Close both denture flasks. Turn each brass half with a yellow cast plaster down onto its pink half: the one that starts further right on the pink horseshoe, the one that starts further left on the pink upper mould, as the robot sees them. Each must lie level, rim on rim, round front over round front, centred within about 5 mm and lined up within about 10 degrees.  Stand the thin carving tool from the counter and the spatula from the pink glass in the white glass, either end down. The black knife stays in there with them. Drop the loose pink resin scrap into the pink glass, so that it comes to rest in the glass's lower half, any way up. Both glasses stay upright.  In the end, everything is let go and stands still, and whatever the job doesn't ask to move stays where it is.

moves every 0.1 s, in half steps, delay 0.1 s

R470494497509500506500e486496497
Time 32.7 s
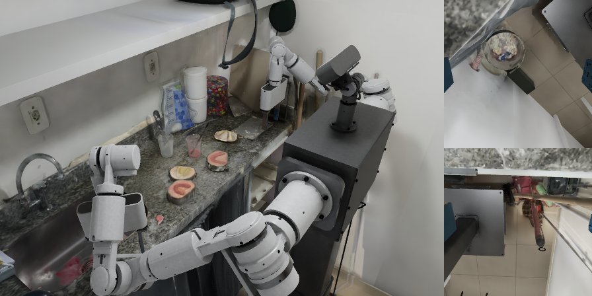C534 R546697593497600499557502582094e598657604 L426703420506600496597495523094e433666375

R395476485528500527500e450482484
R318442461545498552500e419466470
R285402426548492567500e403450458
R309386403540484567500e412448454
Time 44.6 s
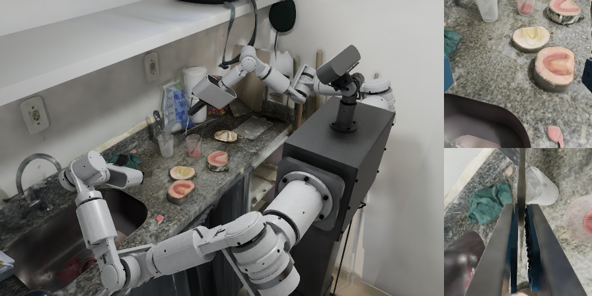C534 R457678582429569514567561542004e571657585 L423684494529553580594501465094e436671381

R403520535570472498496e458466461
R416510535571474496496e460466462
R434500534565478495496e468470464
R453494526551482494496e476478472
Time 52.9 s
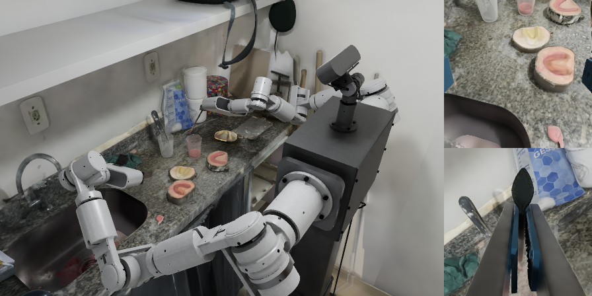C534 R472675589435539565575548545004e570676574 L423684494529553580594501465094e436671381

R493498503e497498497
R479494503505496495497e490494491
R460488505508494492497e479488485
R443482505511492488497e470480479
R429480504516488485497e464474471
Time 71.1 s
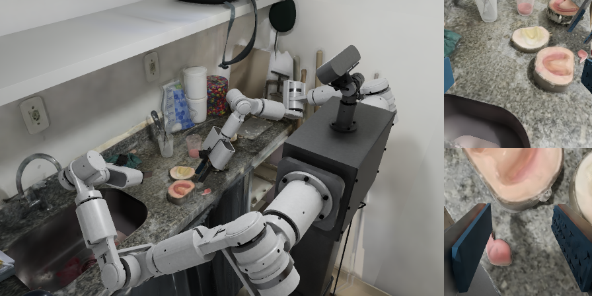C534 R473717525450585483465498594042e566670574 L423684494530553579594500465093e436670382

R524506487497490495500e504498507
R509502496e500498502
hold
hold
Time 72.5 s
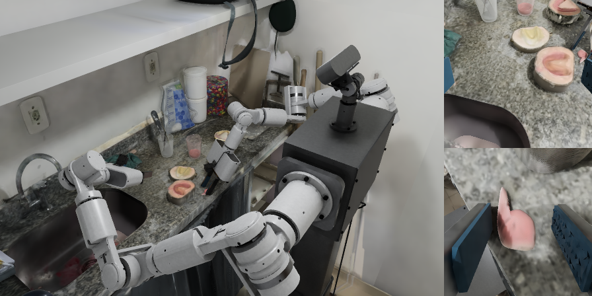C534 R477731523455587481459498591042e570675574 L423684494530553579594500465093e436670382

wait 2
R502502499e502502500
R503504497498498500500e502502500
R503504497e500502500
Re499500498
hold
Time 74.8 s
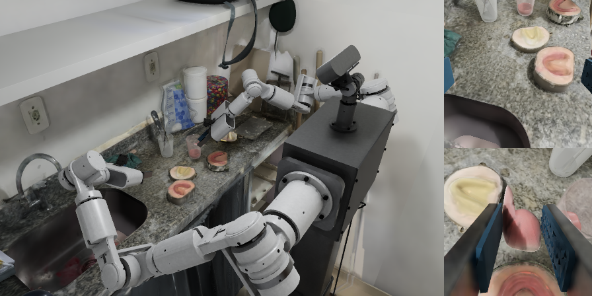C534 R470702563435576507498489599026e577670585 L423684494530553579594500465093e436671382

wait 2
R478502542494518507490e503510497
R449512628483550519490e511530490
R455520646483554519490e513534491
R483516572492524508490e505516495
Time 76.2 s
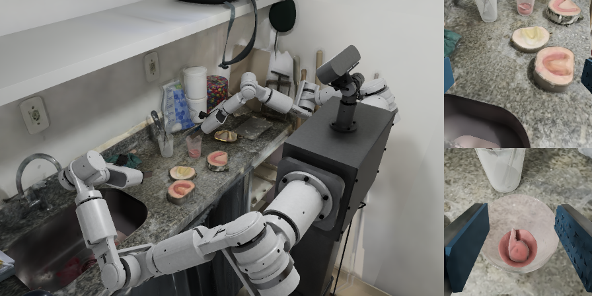C534 R462705584431570519527500596052e579675584 L423684494530553579594500465093e436671382

R500500500500500500535
R500500500500500500521
R500500500500500500508
hold
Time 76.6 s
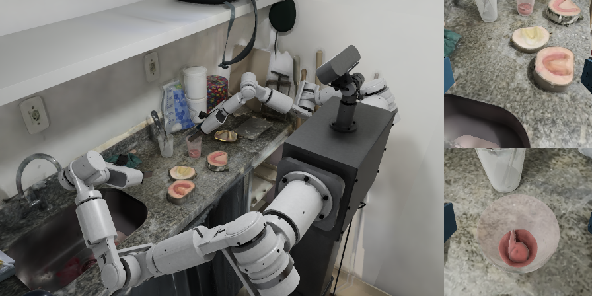C534 R462705584431570519527500596093e578675583 L423684494530553579594500465093e436671382

hold
R487482450505494503500e486494490
R471448353515482514500e463486473
R476440332516480518500e462486470
R491468418508490510500e483492486
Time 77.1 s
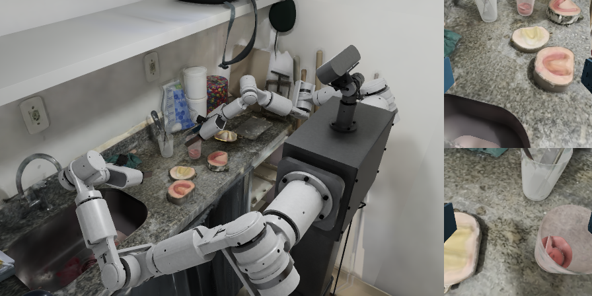C534 R459699565426565518520496598093e575674581 L423684494530553579594500465093e436671382

R499496485
R500500500
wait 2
R508550473495500495500e502520484
R529636421486504482500e503558453
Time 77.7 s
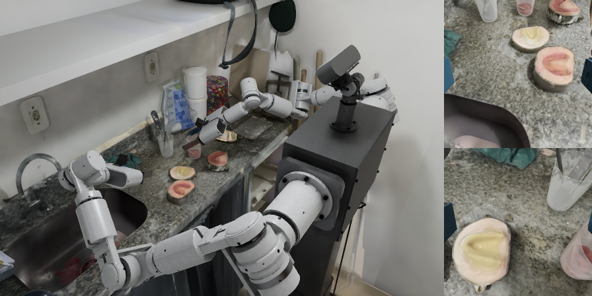C534 R458698558424562517517495598093e573674578 L423684494530553579594500465093e436671382

R537648406484506480500e501562445
R521572445494502490500e501532469
R503510486
hold
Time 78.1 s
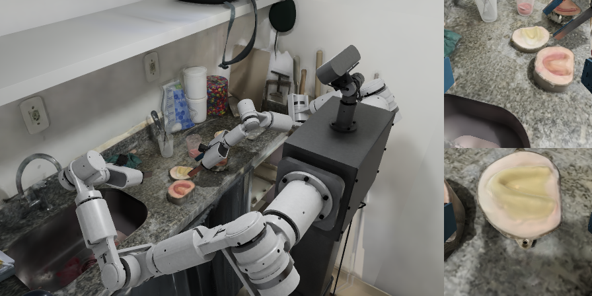C534 R464719545431571514520500598093e573682570 L423684494530553579594500465093e436671382

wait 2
R485512503e496502493
R458536502e483502475
R455542500502500499500e479502468
R480520499e488500483
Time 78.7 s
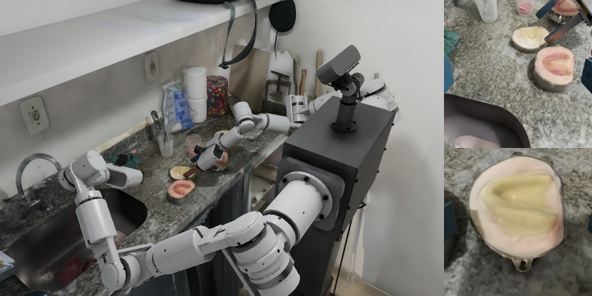C534 R458723546431571515520499598093e572682568 L423684494530553579594500465093e436671382

R497502497
hold
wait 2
R492508500e497500495
R479524501e493502486
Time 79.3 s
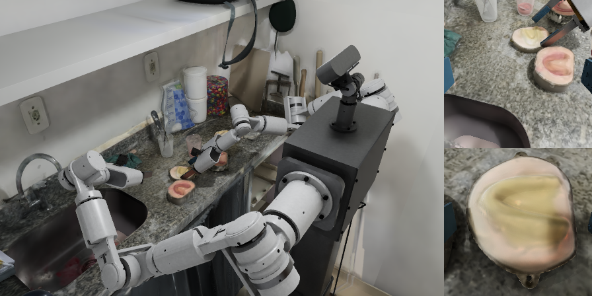C534 R456725546431571515520499598093e570683566 L423684494530553579594500465093e436671382

R479526501e493502486
R490510498e496502493
hold
hold
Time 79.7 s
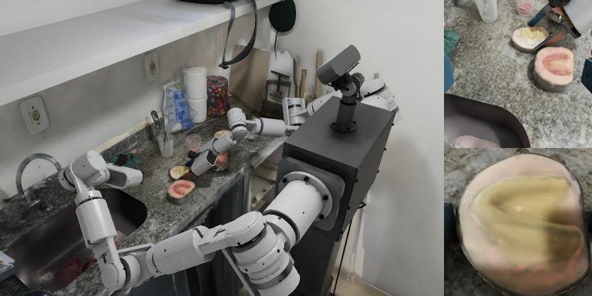C534 R453729546431571515520498598093e569683564 L423684494530553579594500465093e436671382

hold
hold
R500500500498500500460
R500500500498500500460
R500500500500500500460
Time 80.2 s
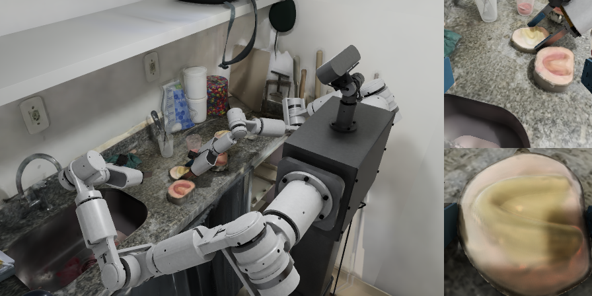C534 R453728546431571515520499598087e569683564 L423684494530553579594500465093e436671382

R500502500500500500460
R500500500500500500460
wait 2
R498476501e495488505
R499430506e485468513
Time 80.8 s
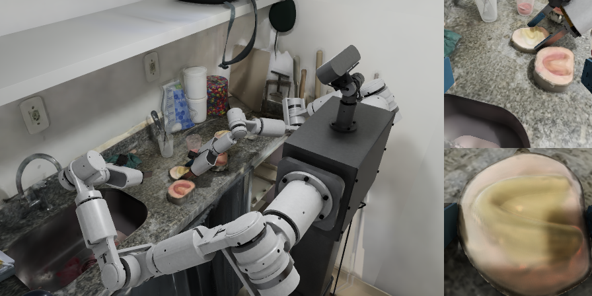C534 R454728546431571515520499598087e569682565 L423684494530553579594500465093e436671382

R503422505e484466515
R500460502e492482508
R500492502
hold
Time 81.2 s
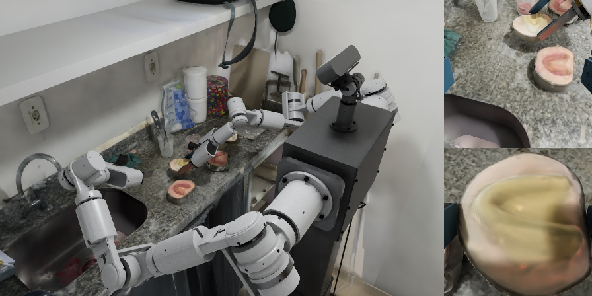C534 R454718546432572514520499598087e567678566 L423684494530553579594500465093e436671382

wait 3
R498498500494504499490e497498497
R497496497480512497490e493496494
R494490490462524497490e488492491
R492484480444536493490e481486485
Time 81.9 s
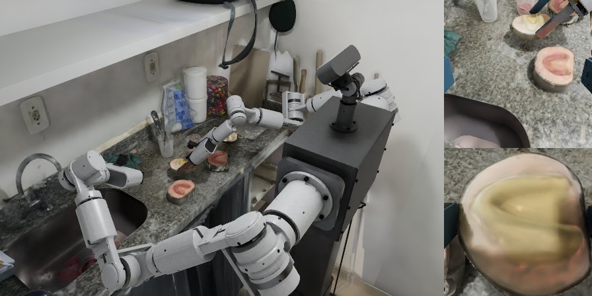C534 R454718546434574512527510596087e566677566 L423684494530553579594500465093e436671382

R489474467429542489490e476482480
R491464453415546486490e475482478
R490448436406548482490e473478475
R490428422400546478490e471474475
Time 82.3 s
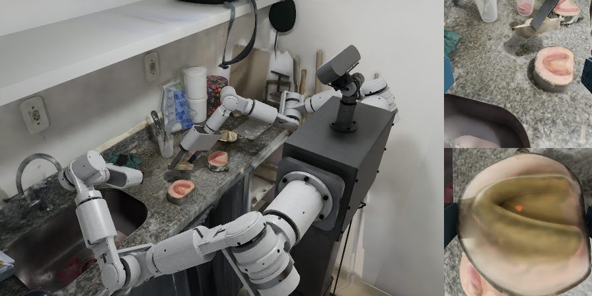C534 R452711538441580487559553561087e561673562 L423684494530553579594500465093e436671382

R491410416397542476490e475474478
R493392416397536474490e475474478
R496380423402528473490e476474478
R498372432408520474490e480476479
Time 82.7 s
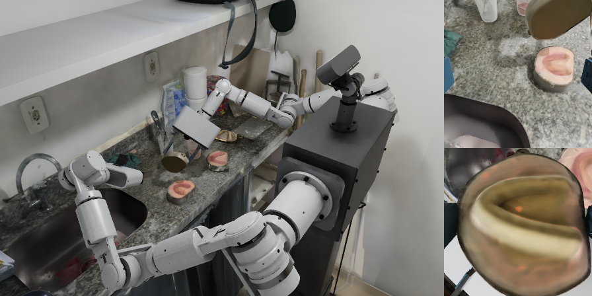C534 R450691521446565447580560491087e555668557 L423684494530553579594500465093e436671382

R502378447418514474490e484478482
R504394464433508478490e487482487
R504420476452502487490e490486489
R503452488471500493490e495492495
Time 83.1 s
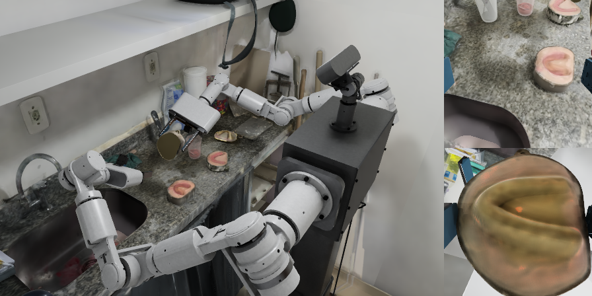C534 R450666511448536423585529456087e551664553 L423684494530553579594500465093e436671382

R503482497490500498490e499498498
R500496498
hold
hold
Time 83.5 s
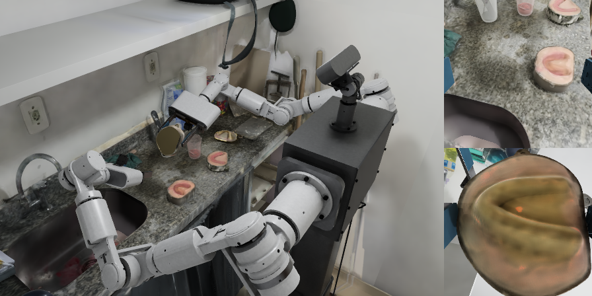C534 R450662510448530420586523454087e551663552 L423684494530553579594500465093e436671382

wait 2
L509494504504502499500e503506503
L534482514517510498500e513522505
L560466523532520495500e524542510
L573452521545524492500e536556515
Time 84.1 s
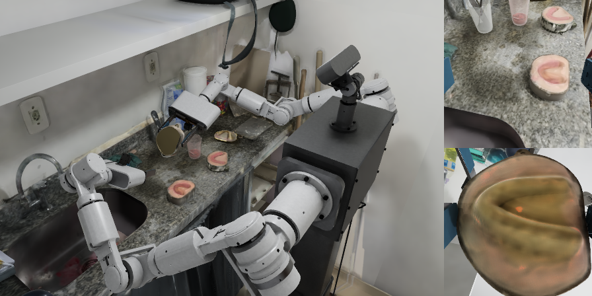C534 R450662510448530420586523454087e551663552 L427681496535546582591504459093e438674382

L571440515553520492500e544564513
L559434504553514492500e549564510
L543436494551508494500e547558509
L525448490542504496500e540544505
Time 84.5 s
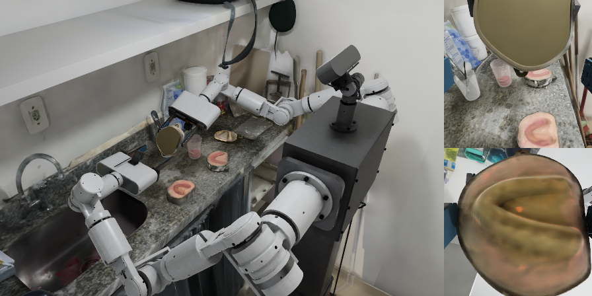C534 R450662510448530420586523454087e551663552 L441668498548510587585518451093e447686385

L512470493525500498500e526526504
L505490497509500498500e510510502
hold
hold
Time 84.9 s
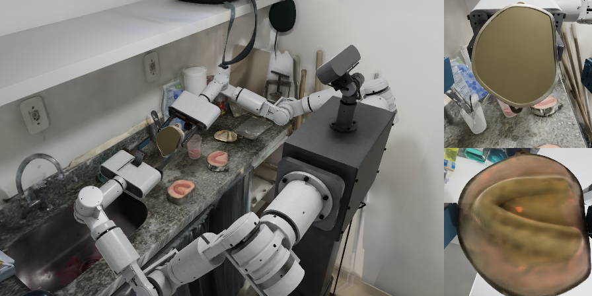C534 R450662510448530420586523454087e551663552 L444662497549495587585524454093e452692386

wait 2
L505502514e502500509
L512504538498500500500e505498524
L515504543e506498526
L508500520e503500513
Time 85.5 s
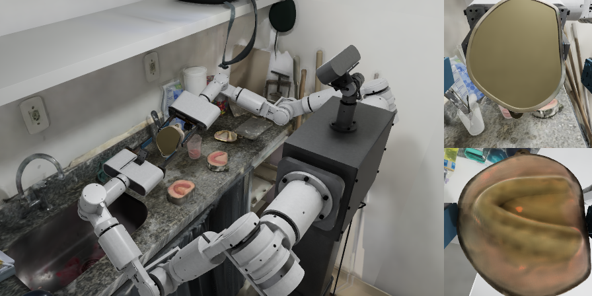C534 R450662510448530420586523454087e551663552 L446663501549495587585523453093e452692388

L501500504
hold
hold
hold
